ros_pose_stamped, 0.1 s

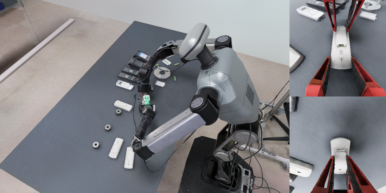R 406 -40 44, 0 0 -100, -87 -49 0, 24. L 369 23 14, 38 -67 -64, -87 -49 -1, 49. Camera 25 835 1167, 26 -59 -76, -91 -40 0
right_pose: {position: {x: 0.4059, y: -0.0404, z: 0.0445}, orientation: {x: 0.862, y: -0.507, z: 0.001, w: 0.002}}
right_gripper: {position: 0.0243}
left_pose: {position: {x: 0.3692, y: 0.0233, z: 0.0136}, orientation: {x: 0.779, y: -0.460, z: 0.369, w: 0.214}}
left_gripper: {position: 0.0485}

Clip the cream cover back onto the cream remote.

right_pose: {position: {x: 0.4024, y: -0.0382, z: 0.0391}, orientation: {x: 0.864, y: -0.504, z: 0.001, w: 0.001}}
right_gripper: {position: 0.0188}
left_pose: {position: {x: 0.3700, y: 0.0272, z: 0.0118}, orientation: {x: 0.782, y: -0.459, z: 0.367, w: 0.210}}
left_gripper: {position: 0.0051}
